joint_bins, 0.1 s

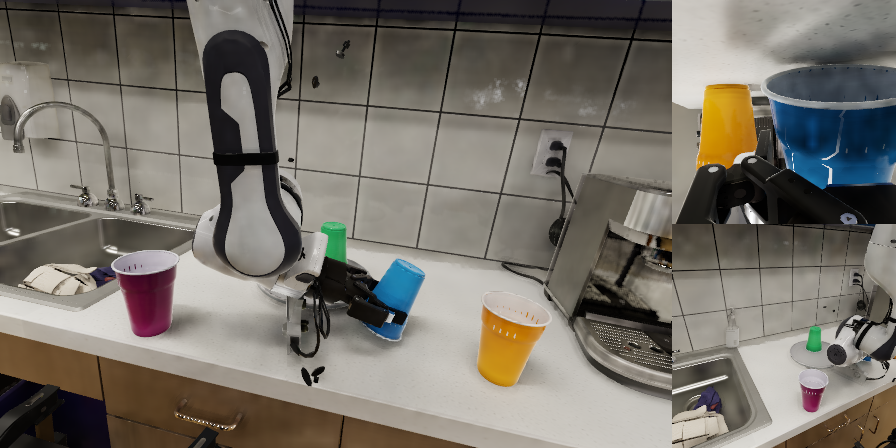R joints -11 35 -2 -130 -117 117 165, 508 -296 185, 32 -88 -34, 94 34 0, 87. Camera -15 -265 476, 94 16 -29, 20 -98 9

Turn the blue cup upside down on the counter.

127 126 128 128 129 133 126 254
